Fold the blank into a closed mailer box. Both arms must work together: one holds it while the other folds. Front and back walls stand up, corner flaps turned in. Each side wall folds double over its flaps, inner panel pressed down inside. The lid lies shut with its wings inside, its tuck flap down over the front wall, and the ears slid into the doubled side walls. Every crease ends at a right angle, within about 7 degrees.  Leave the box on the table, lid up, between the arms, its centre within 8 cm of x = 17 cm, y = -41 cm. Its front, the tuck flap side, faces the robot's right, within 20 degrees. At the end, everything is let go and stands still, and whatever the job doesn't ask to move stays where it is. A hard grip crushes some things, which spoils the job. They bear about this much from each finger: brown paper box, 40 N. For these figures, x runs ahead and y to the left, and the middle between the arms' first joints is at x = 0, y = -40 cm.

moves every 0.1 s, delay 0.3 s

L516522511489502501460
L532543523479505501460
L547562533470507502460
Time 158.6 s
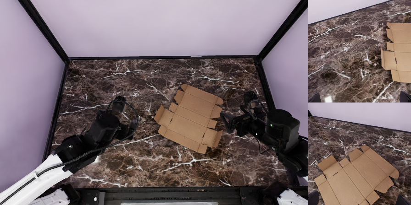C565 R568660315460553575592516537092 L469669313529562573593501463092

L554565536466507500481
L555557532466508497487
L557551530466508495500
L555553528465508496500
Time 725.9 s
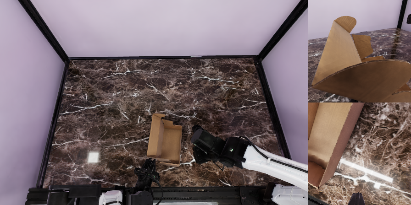C565 R543705285475595518593519531003 L498701283533510594594502466003

R485494500517481514500 L501499499502500499500
R484492499517481515500 L500499500502500499500
R483491499516481515500
R483490499516480515500
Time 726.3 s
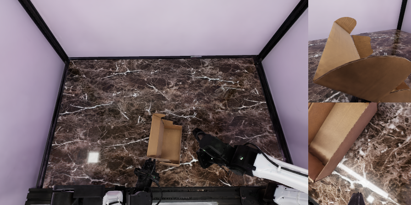C565 R544707284464590525585521548003 L498701283534508594594502466003

R483490498516480515500
R484490498516480515500
R484489498516481516500
R484488499516481516500 L500502500
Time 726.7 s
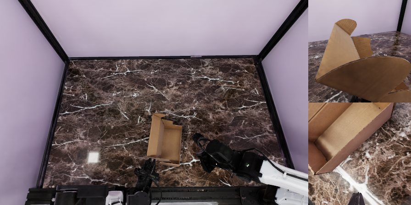C565 R543708282452584527574522564003 L498700283533507594594501466003

R483490499517481517500 L500502500
R481491500517480517500
R479492499518480518500
R478490499518479518500
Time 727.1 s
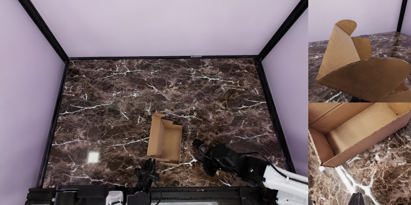C565 R543711279441576526560520577003 L498701283533506594594501466003

R478490499517481517500
R480489499515482516500
R480487499515484516500
R482488499514484515500
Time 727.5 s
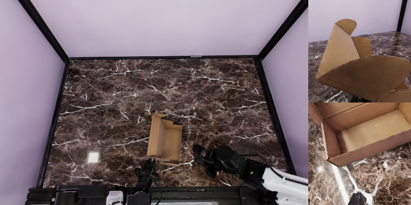C565 R541714278430568523545517588003 L498701283533507594594501466003

R483489498514485514500
R484489498514485514500
R483492498513486514500
R482496498512487513500
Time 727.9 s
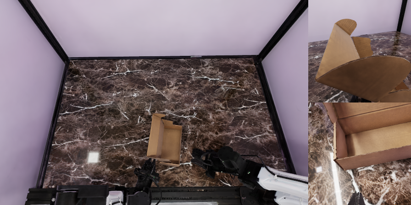C565 R538716277423561518532512594003 L498701283533507594594501466003

R481498499511489513500
R480497500511489513500
R481493501510492513500
R481490502509494512500
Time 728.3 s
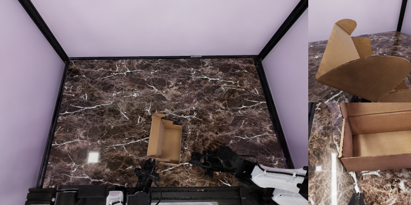C565 R536720276418556513521508597003 L498701283533507594594501466003

R482489503508496511500
R483490504507497510500
R485489503506497508500
R486485503506497508500
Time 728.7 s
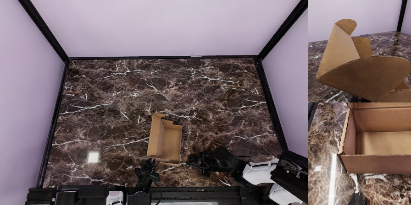C565 R534724276416553512517506598003 L498701283533507594594501466003

R487483503506497508500
R488483503505497508500
R488484503505497507500
R489485502505497507500
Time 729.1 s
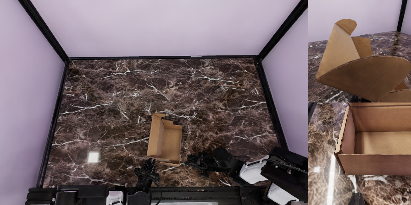C565 R533726276415552512517505598003 L498701283533507594594501466003

R490487502504498506500
R493491500503498504500
R496495499
R499499499
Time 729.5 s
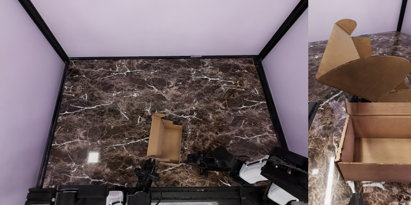C565 R531723277413548512515502599003 L498701283533507594594501466003

R500500500
hold
hold
hold
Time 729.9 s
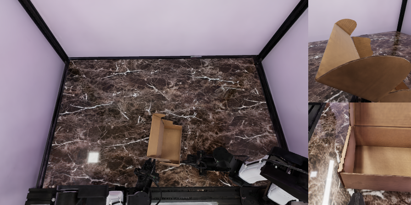C565 R530721277412545512514501599003 L498701283533507594594501466003

R497502500
R494504500499502500500 L501501499500501500500
R493505501 L501501498
R493507502 L501501498
R496504506499504499500 L501499497500502500500
R498501507500504500500 L502499497
R500500506500504500500 L504498497
R502501505499504500500 L506497497
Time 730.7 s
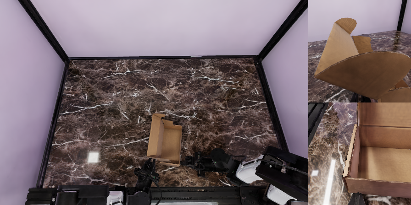C565 R527723275412546510511501599003 L498701283534507594594502466003

R502501505499504500500 L508497498
R502501505499504499500 L509497498
R502502504499504499500 L511497498
R502502503499503499500 L514496498
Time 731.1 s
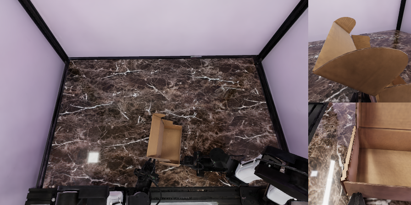C565 R527722276411545510512501599003 L498702282534507594594503465003

R502502502 L515495498
L515495498
L515496498
L516497497
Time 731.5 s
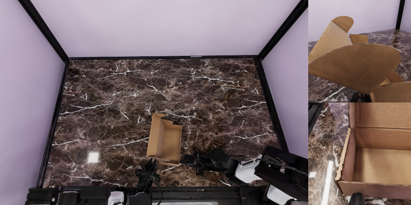C565 R527723277412546513515501599003 L500702282535507594594503465003

L517498497
L516498497
L512497498
L509496499
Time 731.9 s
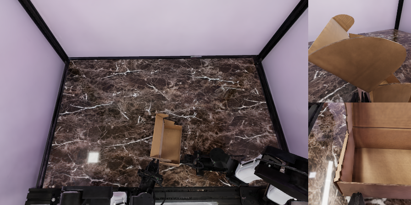C565 R527723277412546513515501599003 L502703282535507593593504465003

L507495499
L507495499
L507495499
L507494499
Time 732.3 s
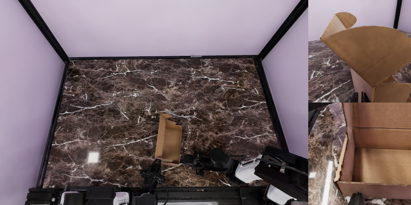C565 R527723277412546513515501599003 L504703281535508593593504464003

L506495499
L504496499
hold
hold
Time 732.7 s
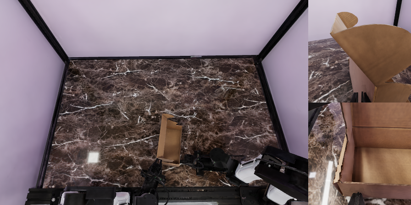C565 R527723277412546513515501599003 L505703281535507593593502464003

hold
hold
hold
hold
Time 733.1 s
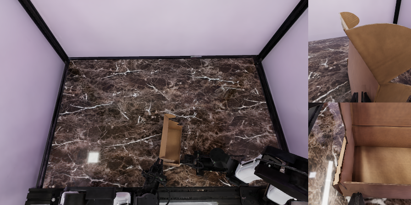C565 R527723277412546513515501599003 L506702281536507593593502464003

L501500501
L503501501
L505503501
L505505502499500500500
L505506501498500501500
L505506501497500502500
L504505501497500501500
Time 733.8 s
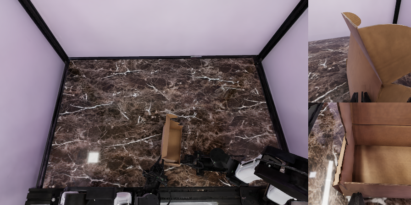C565 R527723277412546513515501599003 L507702281536507593593502464003

L502503501
hold
hold
L500498501
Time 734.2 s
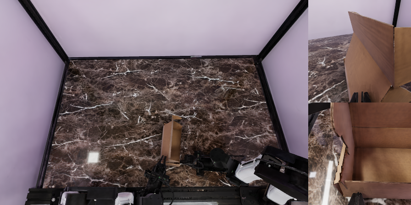C565 R527723277412546513515501599003 L508704281535509593593504465003

L501497501
L501497501
L501497501
L500496501
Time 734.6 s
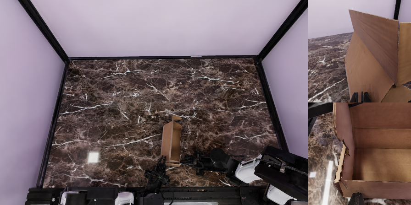C565 R527723277412546513515501599003 L508705281535510593594504465003

L500496501
L500497501
L499498501
hold
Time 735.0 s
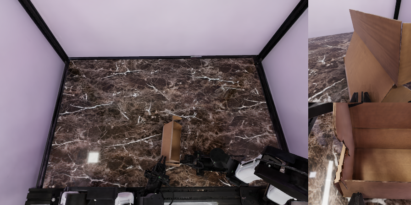C565 R527723277412546513515501599003 L508705281535510593593503464003

hold
R504498499
R509496499
R513494499
R515490501501499501500
R511484504499501502500
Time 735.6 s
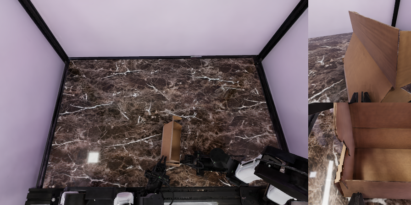C565 R528724276412547512515502599003 L509704281536510593593502464003

R509484504495504502500
R508485503492506501500
R509488503488508500500
R510491504486509499500
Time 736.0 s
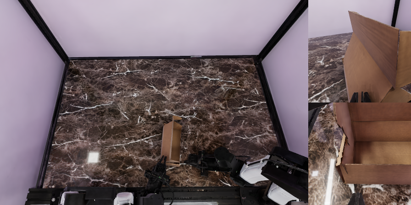C565 R532721277413547513516504599003 L509704281536510593593502464003

R511492504485510498500
R510492504485510498500
R510492504485510498500
R508493507478516498528
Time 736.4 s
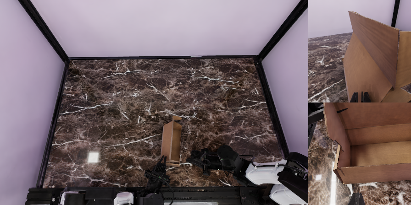C565 R534718279414548514523513596003 L509704281536510593593502464003

R506494509471521497528
R503493512466526497519
R502492516464529496500
R504493516463531495500
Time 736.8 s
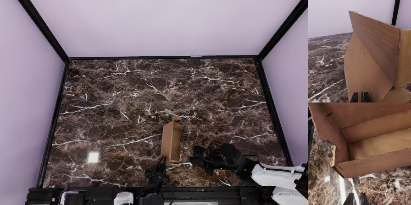C565 R537717278416553514534530589029 L508704281536510593593502464003

R506495515462531494500
R505496514463531494500
R502496513464531495500
R498495511465530495500
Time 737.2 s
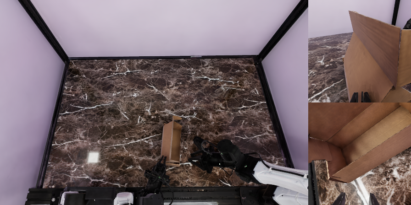C565 R537714281422561514554554564030 L508704281536510593593502464003

R497495511465530495500
R496497511465529494500
R497498510465529493500
R494501508474522494500
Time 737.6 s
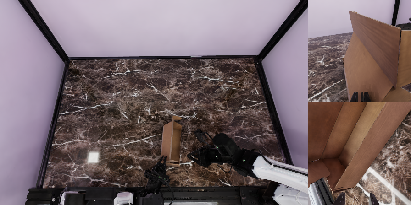C565 R536712284428568511568567528030 L508704281536510593593502464003

R491501506484515496500
R488503504492509497500
R485502505496506498500
R484500506499504499500
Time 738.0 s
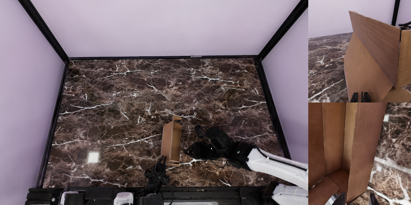C565 R533712286433574506574567495030 L508704281536510593593502464003

R486499507501504500500
R489499508502504500500
R489499509503503501500
R489496510504502502500
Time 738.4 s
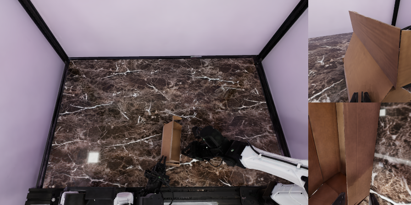C565 R531715286435576503576564488030 L508704281536510593593502464003

R490494510505502502500
R490490510505502503500
R491490510505502503500
R491490509505502502500
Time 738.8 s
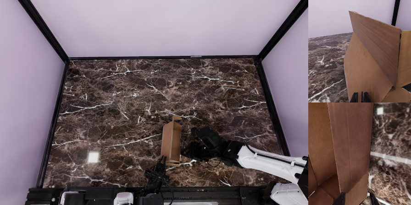C565 R530717285437577503576563487030 L508704281536510593593502464003

R492491509504502502500
R493492508504502502500
R495494506503502501500
R498497503
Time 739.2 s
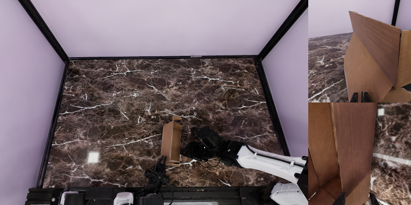C565 R529716286436577504576564488030 L508704281536510593593502464003

hold
hold
hold
hold
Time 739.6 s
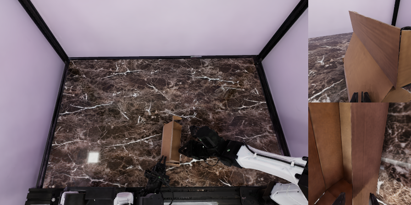C565 R528715288435576507575565488030 L508704281536510593593502464003

hold
R500502499
R499505500
R498507500
R496509500
R498509499
R500508499
R501506499
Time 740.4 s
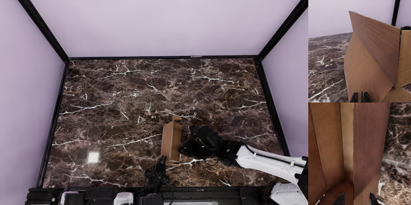C565 R527715288435576507575565488030 L508704281536510593593502464003

R503507499
R504508498
R505509498
R506510497
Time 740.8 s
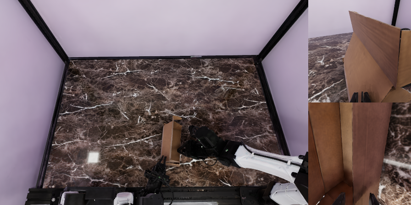C565 R526716288434575508574566489030 L508704281536510593593502464003

R507511497
R508512497
R508512496
R509513496
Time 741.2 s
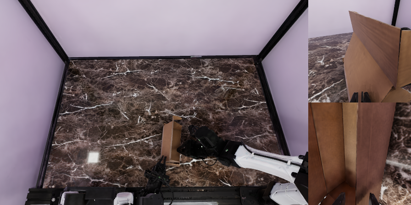C565 R526715289434574508574567489030 L508704281536510593593502464003

R509513496
R509513496
R509512496
R507511496
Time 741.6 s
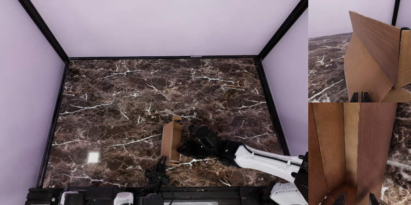C565 R526715289434574508573567489030 L508704281536510593593502464003

R504507498
R501503500
hold
hold
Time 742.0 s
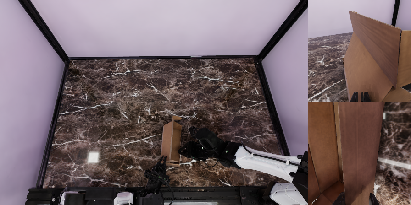C565 R528718287435576507575565488030 L508704281536510593593502464003

hold
R501500500
R502500500
R502500500
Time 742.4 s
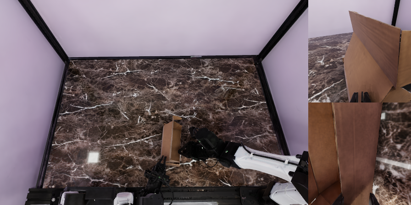C565 R528719287435576507575565488030 L508704281536510593593502464003

R502499500
R502498499
R502498499
R502498499
R502498499
R502498499
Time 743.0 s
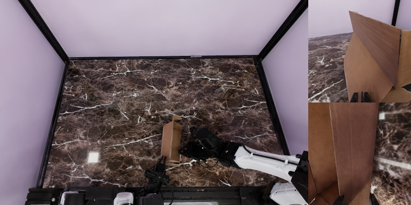C565 R528719287435576507575565488030 L508704281536510593593502464003

R502498498
R501498498
R501498498
R501498498
R500498499
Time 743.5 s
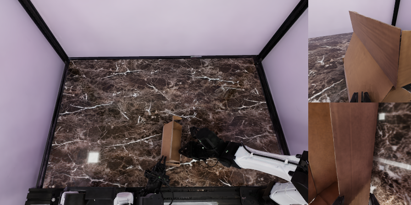C565 R529719288435576508575565488030 L508704281536510593593502464003

hold
hold
hold
R500499499
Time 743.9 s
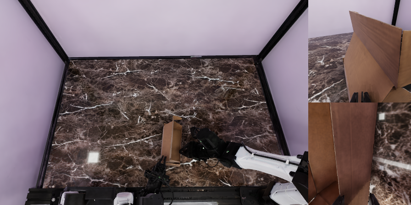C565 R529719287435576508575565488030 L508704281536510593593502464003

hold
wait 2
R500499500
hold
R499498500
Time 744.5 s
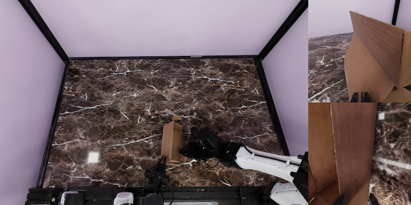C565 R529719287435576507575565488030 L508704281536510593593502464003

R498497501
R496496501
R495495501
R496491501
R498488502
R499485503
R499483503
R503482504
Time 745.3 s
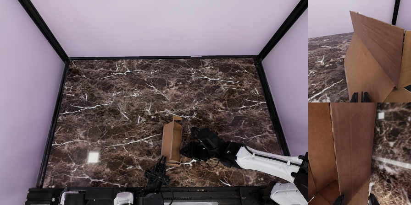C565 R530718287436577506576564488030 L508704281536510593593502464003

R509482505
R513482506
R516484504
R520488505500499500476
